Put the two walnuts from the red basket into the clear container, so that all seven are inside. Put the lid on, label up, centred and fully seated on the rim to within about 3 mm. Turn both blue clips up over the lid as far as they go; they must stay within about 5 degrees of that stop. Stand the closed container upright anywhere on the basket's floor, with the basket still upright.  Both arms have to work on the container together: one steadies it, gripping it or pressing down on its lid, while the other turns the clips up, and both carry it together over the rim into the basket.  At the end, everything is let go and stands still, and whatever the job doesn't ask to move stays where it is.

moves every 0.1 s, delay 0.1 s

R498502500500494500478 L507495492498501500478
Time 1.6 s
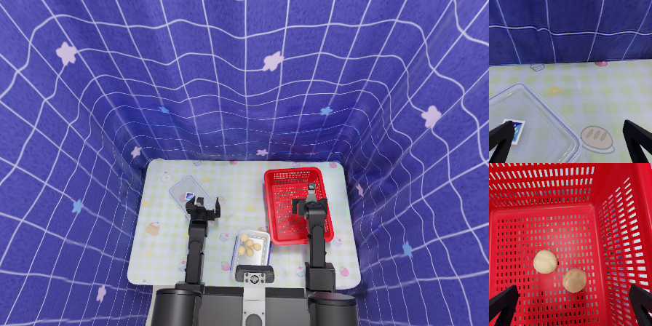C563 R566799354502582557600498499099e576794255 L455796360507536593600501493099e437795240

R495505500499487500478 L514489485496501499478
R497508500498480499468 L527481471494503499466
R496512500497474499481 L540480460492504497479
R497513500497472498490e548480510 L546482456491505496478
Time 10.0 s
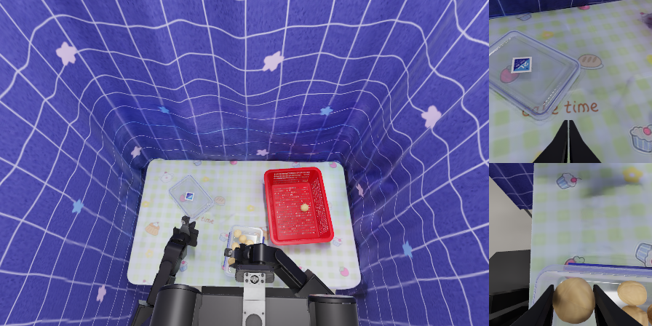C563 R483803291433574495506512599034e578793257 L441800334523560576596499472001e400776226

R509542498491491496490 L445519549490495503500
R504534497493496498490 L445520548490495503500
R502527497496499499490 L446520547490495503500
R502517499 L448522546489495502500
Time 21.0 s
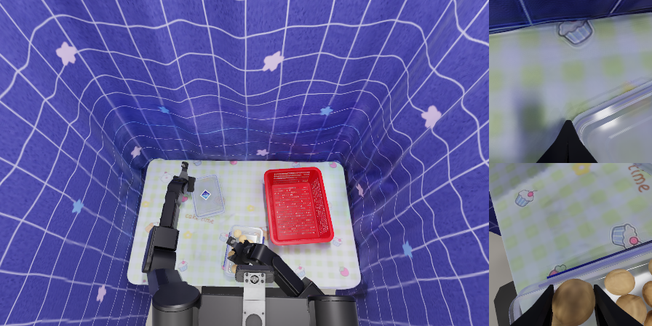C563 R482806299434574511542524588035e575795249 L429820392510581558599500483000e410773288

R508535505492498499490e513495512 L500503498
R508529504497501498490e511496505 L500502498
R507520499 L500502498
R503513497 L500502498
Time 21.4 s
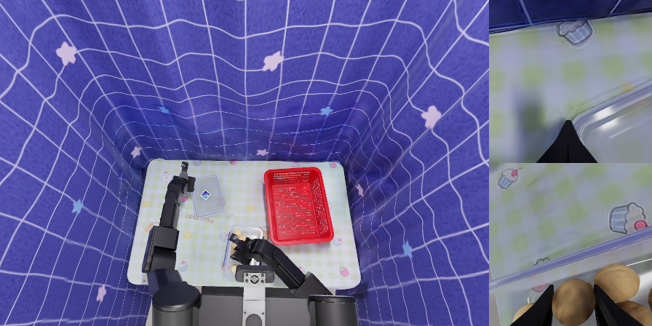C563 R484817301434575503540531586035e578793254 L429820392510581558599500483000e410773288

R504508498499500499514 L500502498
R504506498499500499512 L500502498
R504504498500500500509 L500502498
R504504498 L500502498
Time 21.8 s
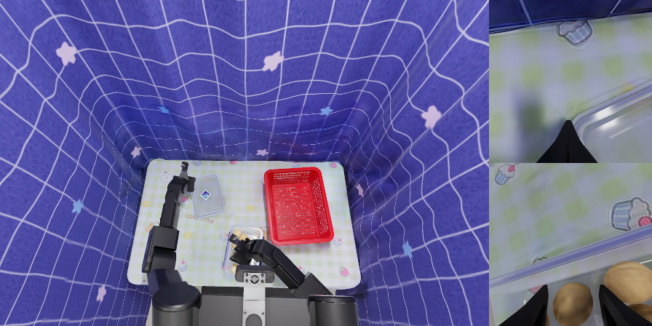C563 R483819301434575503539531586045e578793254 L429820392510581558599500483000e410773288

R505504498 L500502498
R505504498 L500502498
R504503498 L500502498
R502502498 L500502498
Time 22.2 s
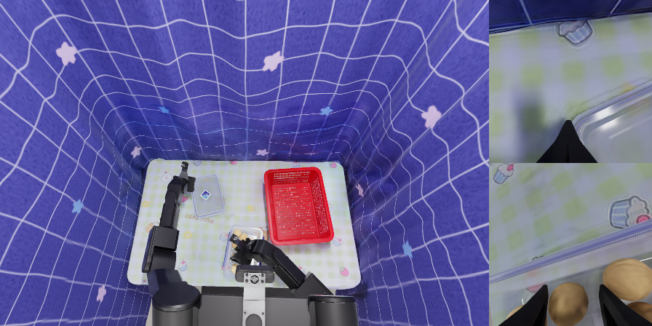C563 R484819301434575503540531586045e579793253 L429820392510581558599500483000e410773288

R501501499 L500502498
L500502498
L500502498
L500502498
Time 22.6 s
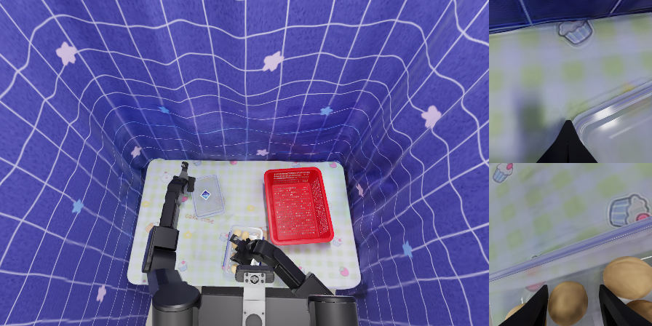C563 R484819301434575503540531586045e579793253 L429820392510581558599500483000e410773288

L500502498
L500503498
L500502498
R500487500 L498491500
R500474500 L495480501
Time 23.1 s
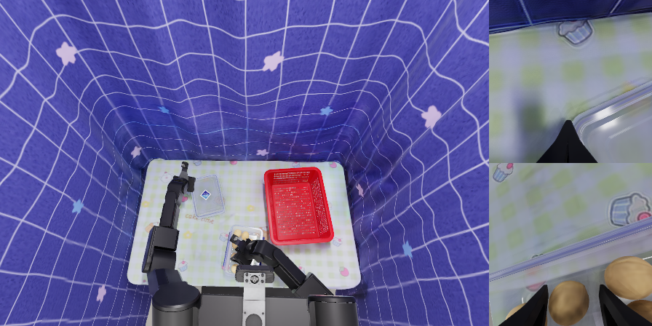C563 R485820301435576503540531586045e579793253 L429820392510581558599500483000e409773287

R497453502511505500500 L495476491503509500500
R495439505521511499500 L494474482505519499500
R487439513520508503478 L484481469505523502500
R480446524517504505478 L479487465505524503500
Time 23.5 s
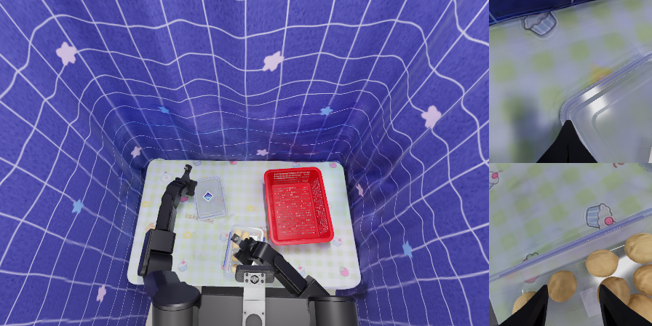C563 R487807303442579521551514585040e577794252 L432818385523582553593497463000e405771284

R484473550511501502471 L489490463504526501500
R483490561506498503484e490490558 L494493463504526501500
R487509571503499500489e493486559 L493491472504521501500
R490518569501498499500 L490492479502515502500
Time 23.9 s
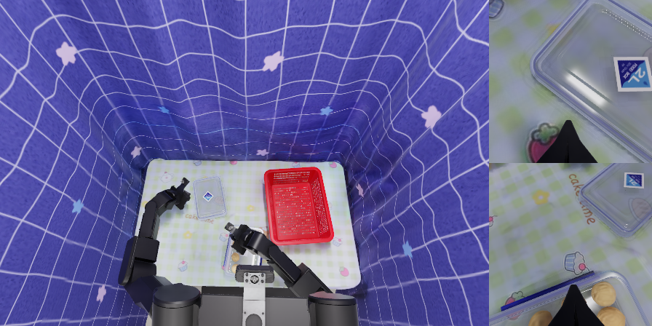C563 R482798320439573532550504587000e572792264 L431818370543579544573498432000e394766276

R488521565500498500500 L491490492502507502500
R488521565501499500500 L491491499502501502500
R488520565501499500500 L491490502
R488520565500498499500 L491491501
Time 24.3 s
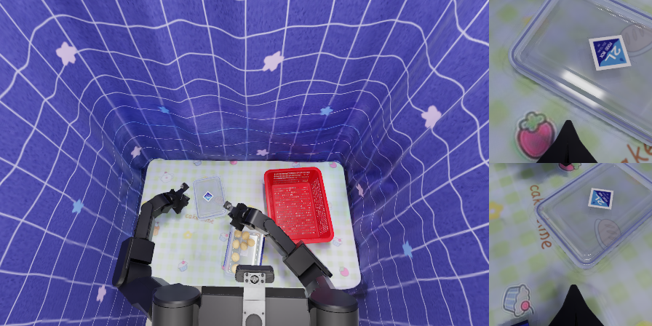C563 R479807345438572532546501589000e570785283 L431818366547579539566498425000e391763275

R487518566500498499500 L491491502
R487517566500498500500 L491491502
R490515553 L494492501
R494515539499500496500 L498493502
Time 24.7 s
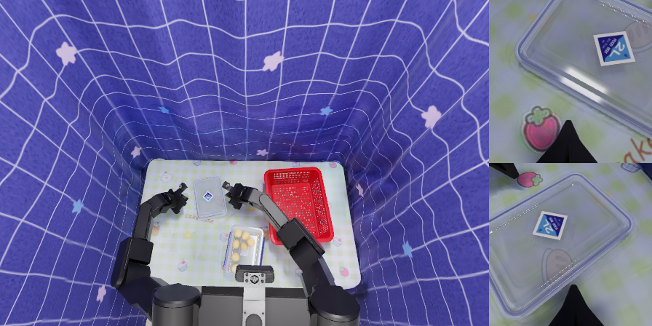C563 R475812370435569531543500590000e563774301 L429817366546579540567499425000e390762275

R494508518 L501495501
R495504505 L500497501
R493496501 L500498501
R492494500
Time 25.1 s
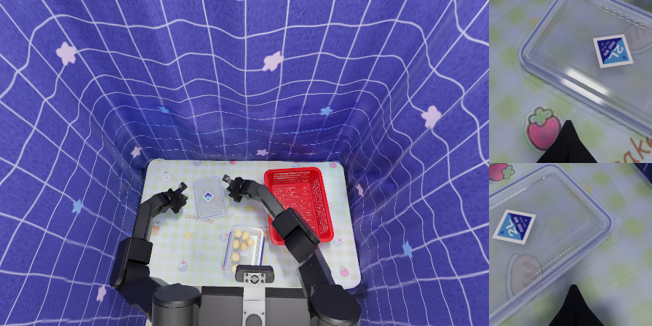C563 R476817377437572530544500590000e559768308 L429816366546579541566500425000e389762275

R492494500
R492493500
R493493501
R496494502
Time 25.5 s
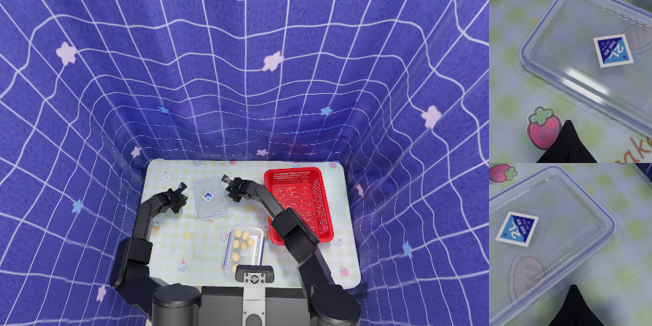C563 R474816377437572530543500590000e558768308 L429816366546579541566500425000e389762275

R498497501
hold
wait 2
R505502494500501501500 L504502498500501500500
R511504489 L508504496500503500500
